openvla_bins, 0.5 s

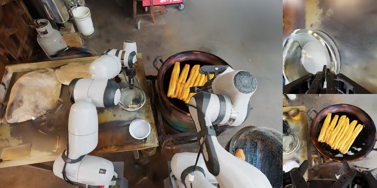R 305 -17 835, 0 5 100, 100 -1 0, 90. L -75 -48 1243, -2 79 61, -16 -60 78, 5. Camera 1162, -2 -52 -86

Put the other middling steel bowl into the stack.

128 128 128 128 128 128 255 128 128 128 128 129 128 57
